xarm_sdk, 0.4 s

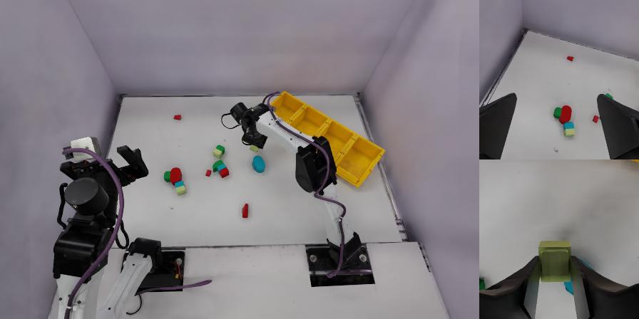R 434 -54 68, 44 -26 -86, -49 -87 2, 31. L 191 327 368, 98 17 -11, 19 -97 18, 95. Camera -159 38 931, 51 -2 -86, -2 -100 1
right.set_servo_cartesian([433.6, -54.2, 68.0, 178.7, -30.9, -28.5])
right.set_gripper_position(278)
left.set_servo_cartesian([191.1, 326.5, 368.4, 121.1, -78.1, 69.4])
left.set_gripper_position(850)

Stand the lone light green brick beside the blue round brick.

right.set_servo_cartesian([385.6, -90.4, 107.3, 180.5, -30.7, -45.4])
right.set_gripper_position(0)
left.set_servo_cartesian([191.1, 326.5, 368.4, 121.0, -78.1, 69.5])
